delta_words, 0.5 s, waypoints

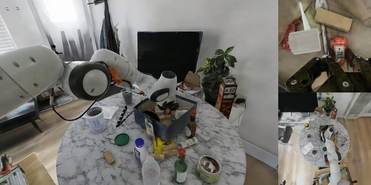R 154 561 731, 6 94 33, 98 1 -21, 32. Camera 587, -4 47 88, 100 8 0

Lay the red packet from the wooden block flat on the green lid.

R right 0 close 32
